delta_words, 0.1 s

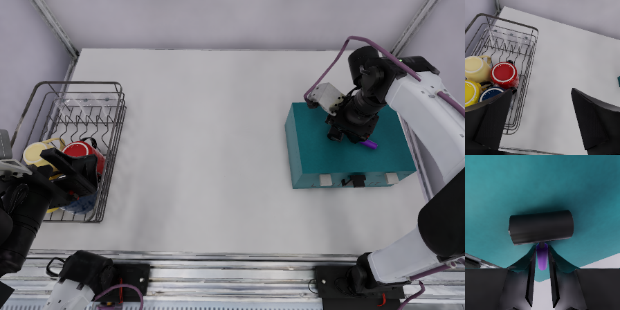R 306 592 333, 1 99 15, 49 -14 86, 16. L -297 443 192, -7 28 96, 97 -21 13, 86. Camera 728, 0 90 43, 100 0 0

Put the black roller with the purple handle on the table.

R left 1 up 28 near 1 tipaway 5 tipleft 1 close 15 L right 0
